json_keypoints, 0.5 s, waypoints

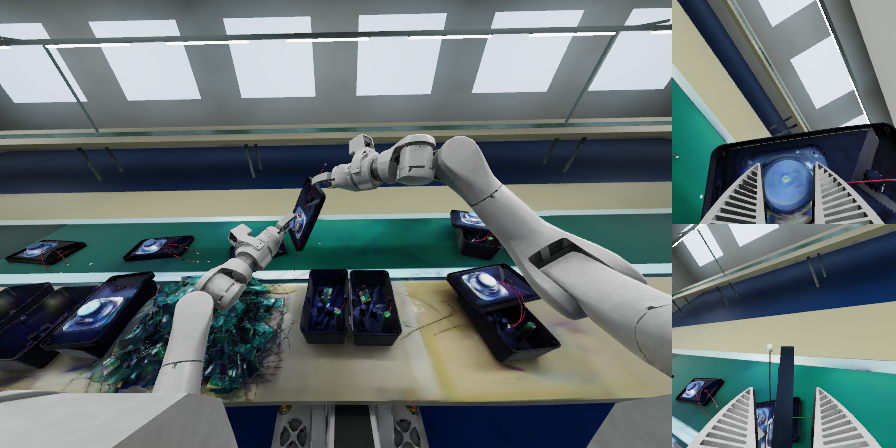R 514 81 385, 67 61 -43, 46 -79 -40, 53. L 507 209 243, 96 -28 -9, -5 -47 88, 46. Base. Camera -116 28 654, 83 2 -56, 1 -100 -2
{"right": {"points": [433.9, 8.0, 436.3, 497.4, 109.7, 399.8, 530.9, 52.5, 370.5]}, "left": {"points": [391.7, 242.4, 254.6, 504.9, 193.8, 272.5, 508.1, 224.9, 214.1]}, "base": [0.0, 0.0, 0.000]}

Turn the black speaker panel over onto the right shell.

{"right": {"points": [445.4, 14.5, 430.5, 508.1, 117.0, 393.7, 542.4, 58.3, 363.8]}, "left": {"points": [391.7, 242.4, 255.0, 506.0, 204.4, 252.6, 507.0, 214.4, 234.1]}}
